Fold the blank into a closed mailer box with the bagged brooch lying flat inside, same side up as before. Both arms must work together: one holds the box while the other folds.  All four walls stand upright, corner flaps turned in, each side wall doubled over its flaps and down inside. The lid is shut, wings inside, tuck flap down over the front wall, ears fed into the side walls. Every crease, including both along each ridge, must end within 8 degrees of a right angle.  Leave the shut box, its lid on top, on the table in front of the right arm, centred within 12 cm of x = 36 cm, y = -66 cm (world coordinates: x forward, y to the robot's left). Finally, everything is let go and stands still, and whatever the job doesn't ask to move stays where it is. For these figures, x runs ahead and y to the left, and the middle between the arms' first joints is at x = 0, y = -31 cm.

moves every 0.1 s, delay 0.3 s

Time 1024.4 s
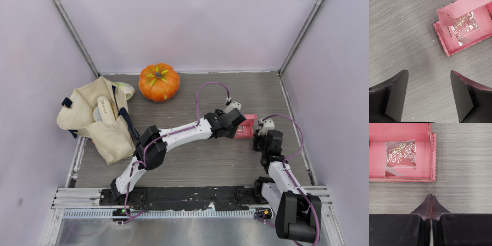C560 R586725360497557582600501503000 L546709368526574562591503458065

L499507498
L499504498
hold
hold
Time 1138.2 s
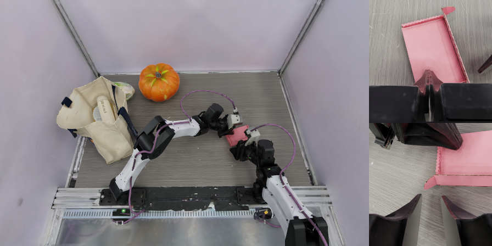C560 R559726349454548574589526538030 L563725369589546504505500400000

R499498502 L500505500
L500504500
L500503500
L500502500
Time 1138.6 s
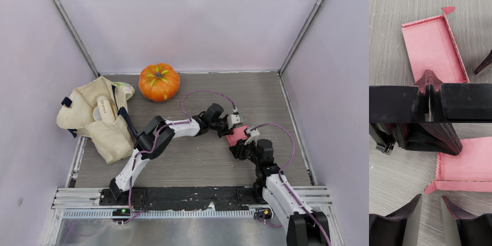C560 R559725351454547576589526538030 L563725369589546504505500400000

L499502500
L499502500
L500502500
L500502499
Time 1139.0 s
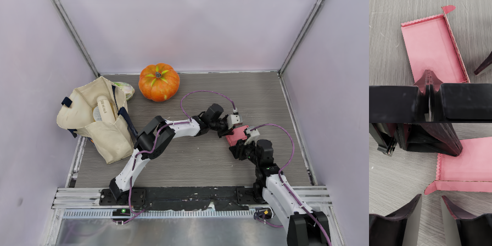C560 R558725351454546576589526538030 L563725369588546504505500400000

L500502499
L499502500
L499502500
L499502500
L500502499
hold
hold
L499502500
L499502500
L499502500
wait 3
R498500500
R497500499499501500500 L499501500
R497499501
R499499502500502500500 L500500500
R500499504
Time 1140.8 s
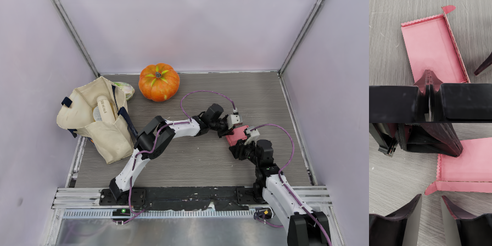C560 R558725351454546576589526538030 L563725369589546504505500400000

R500499505500502499500 L500500500
R501499505
R503498505501501498500
R505495506502501498500
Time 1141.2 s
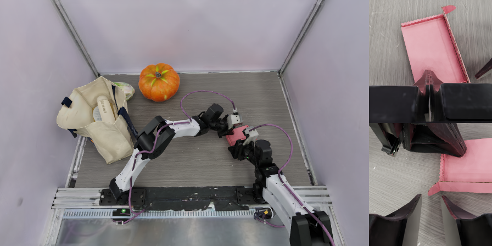C560 R557725350454546576589526538030 L563725369589546504505500400000

R505494507503501498500
R507494507503501498500
R507493507503501498500
R507493506503501498500
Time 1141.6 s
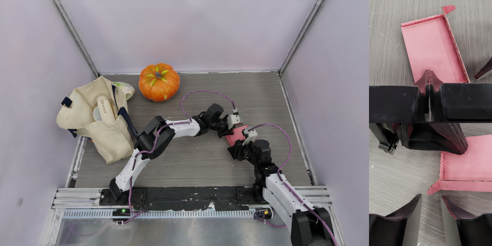C560 R557727350455548575589525538030 L563725369589546504505500400000

R506493505503500498500
R505493504503499498500
R504495503502499498500
R503496502
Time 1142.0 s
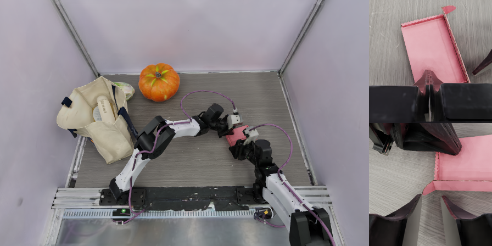C560 R559726351457547577590523536030 L563725369588546504505499400000

R502497501
R503497501500498498500
R503497501
R502497500
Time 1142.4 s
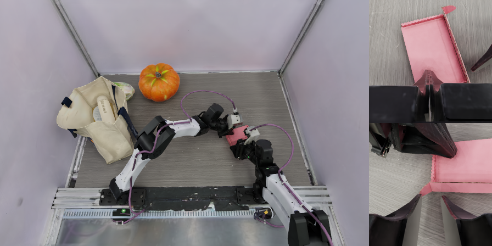C560 R560726352458546578591521536030 L563725369588547504505499400000

R501496501
R500495501
R500495502
R500495502
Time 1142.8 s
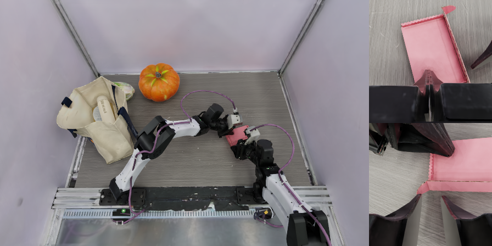C560 R561726352458547578591520537030 L563725369588547504505499400000

R500494502
R500494503
R499495503
R500497502
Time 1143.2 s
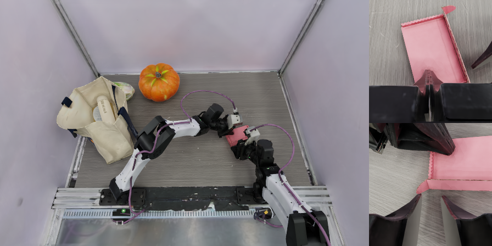C560 R561726351458548577591520537030 L563725369588547504505499400000

hold
hold
hold
R501500498
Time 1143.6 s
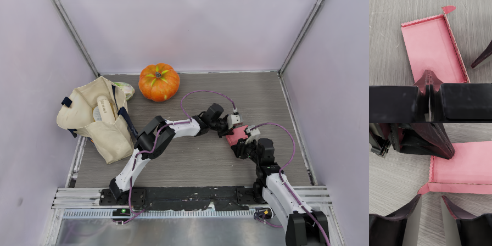C560 R561725352457547577590520538030 L563725369588547504505499400000

R501500496
R502500495
R502500494499500499500
R502503494
R501504495
R501503497
hold
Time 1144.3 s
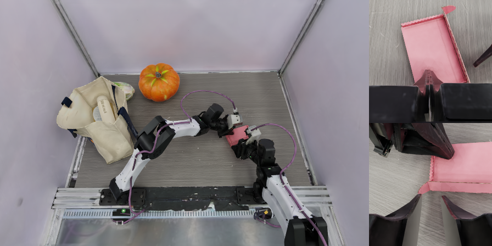C560 R561724351457546578590519538030 L563725369588547504505499400000

hold
hold
hold
R499500500500502501530
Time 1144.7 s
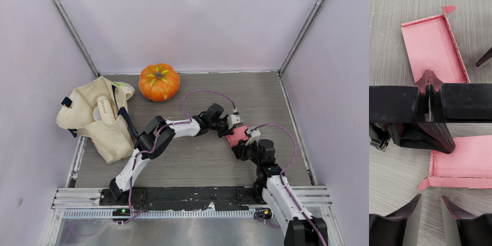C560 R562725350457549576590520538030 L563725369588547504505499400000

R499501500500504502530
R499503499499506503522
R499506499498508504500
R500509498497509504500
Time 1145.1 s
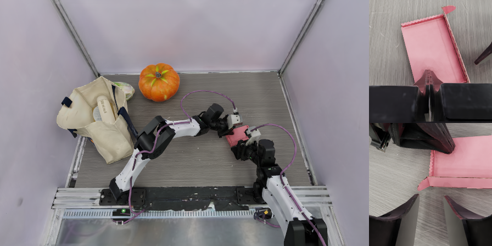C560 R562725350458548577590520538048 L563725369588547504505499400000

R501513497496510504500
R501513500497509503500
R501513502498507502500
R501512504498506501500
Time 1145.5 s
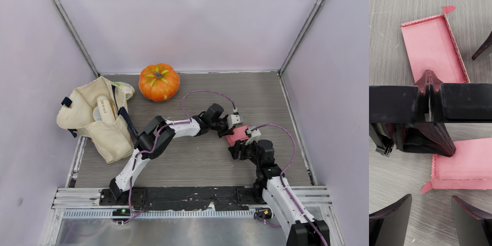C560 R560724351459547578591522535060 L563725369588547504505499400000

R501511506499505501500
R500509506500504501500
R500506507501503501500
R500504505502503501500
